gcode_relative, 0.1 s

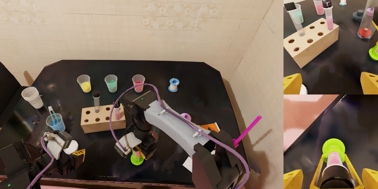R 219 4 129, -21 17 -96, 67 74 -1, 68. L 192 223 180, 77 -46 -44, -52 -85 -2, 68. Camera -61 -31 788, 64 4 -77, 7 -100 0

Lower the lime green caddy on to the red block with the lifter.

T1 G91 G1 X0.6 Y0.0 Z6.1 A0.8 B-0.8 C0.0 S67.5
T2 G91 G1 X3.1 Y-8.3 Z1.3 A-1.8 B-2.3 C-2.5 S92.9
